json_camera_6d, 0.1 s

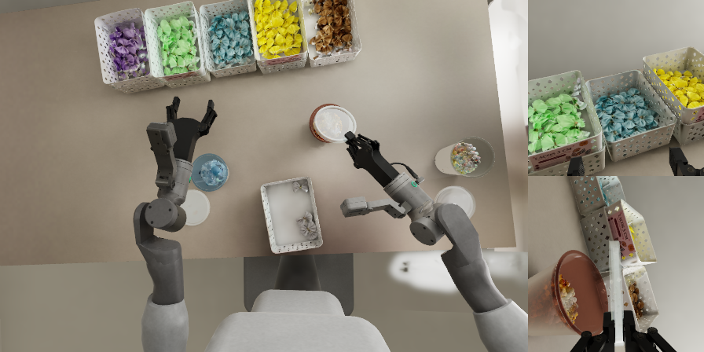R 193 -89 714, -61 -73 31, 8 -44 -90, 7. L -157 -161 693, 15 -95 27, 98 12 -13, 72. Camera 860, -11 -2 -99
{"right": {"position": [0.193, -0.089, 0.714], "rotation": [-0.792, 0.521, -0.320, 0.076, -0.435, -0.897], "gripper": 0.007}, "left": {"position": [-0.157, -0.161, 0.693], "rotation": [-0.088, -0.283, -0.955, 0.984, 0.122, -0.126], "gripper": 0.072}}

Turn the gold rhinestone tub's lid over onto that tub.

{"right": {"position": [0.192, -0.090, 0.718], "rotation": [-0.792, 0.552, -0.262, 0.028, -0.396, -0.918], "gripper": 0.000}, "left": {"position": [-0.157, -0.161, 0.693], "rotation": [-0.088, -0.283, -0.955, 0.984, 0.122, -0.126], "gripper": 0.072}}
